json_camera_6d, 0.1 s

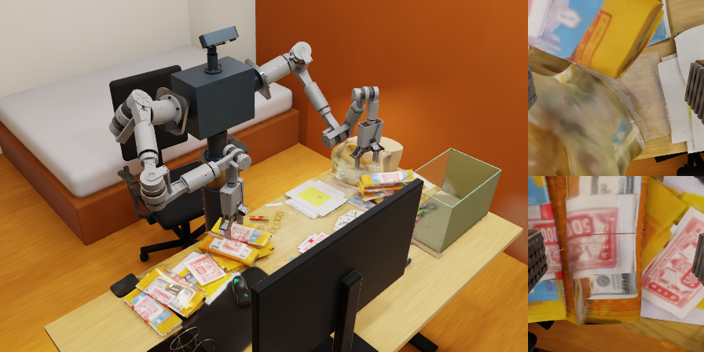R -105 192 1767, 0 83 56, -42 51 -75, 79. L 420 -47 2081, 1 82 57, -88 28 -39, 81. Camera 1299, 0 -83 -56
{"right": {"position": [-0.105, 0.192, 1.767], "rotation": [0.905, 0.238, -0.352, -0.424, 0.510, -0.748], "gripper": 0.079}, "left": {"position": [0.420, -0.047, 2.081], "rotation": [0.484, 0.492, -0.724, -0.875, 0.283, -0.393], "gripper": 0.081}}

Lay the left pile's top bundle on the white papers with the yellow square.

{"right": {"position": [-0.105, 0.191, 1.769], "rotation": [0.909, 0.233, -0.346, -0.417, 0.515, -0.749], "gripper": 0.080}, "left": {"position": [0.433, -0.045, 2.077], "rotation": [0.325, 0.518, -0.791, -0.945, 0.211, -0.250], "gripper": 0.081}}
